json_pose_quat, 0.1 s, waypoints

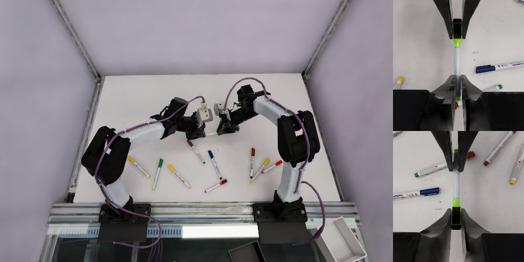R 324 -77 99, -18 83 -53, 98 20 -1, 12. L 311 -10 103, 15 -81 -56, -98 -20 2, 8. Camera -171 6 960, 50 1 -87, 0 -100 -2
{"right": {"position": [0.324, -0.077, 0.099], "rotation": [0.379, -0.556, -0.675, -0.302], "gripper": 0.012}, "left": {"position": [0.311, -0.010, 0.103], "rotation": [0.303, 0.687, -0.556, 0.355], "gripper": 0.008}}

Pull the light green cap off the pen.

{"right": {"position": [0.333, -0.106, 0.086], "rotation": [0.344, -0.586, -0.677, -0.282], "gripper": 0.000}, "left": {"position": [0.302, 0.016, 0.080], "rotation": [0.288, 0.722, -0.544, 0.317], "gripper": 0.000}}
